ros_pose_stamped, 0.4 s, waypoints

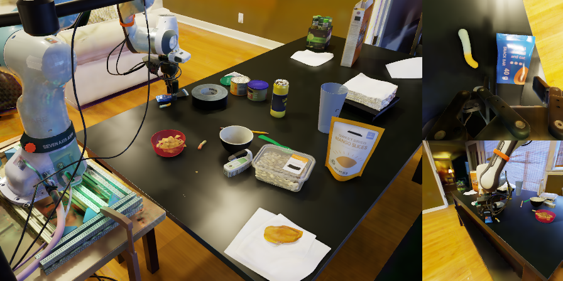R 621 204 15, 0 0 -100, 46 89 0, 68. Camera -312 -816 716, 63 53 -57, 65 -76 0
pose: {position: {x: 0.6212, y: 0.2041, z: 0.0154}, orientation: {x: 0.237, y: 0.971, z: 0.000, w: 0.002}}
gripper: {position: 0.0679}

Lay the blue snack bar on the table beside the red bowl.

pose: {position: {x: 0.6222, y: 0.2050, z: 0.0136}, orientation: {x: 0.239, y: 0.971, z: 0.001, w: 0.003}}
gripper: {position: 0.0683}
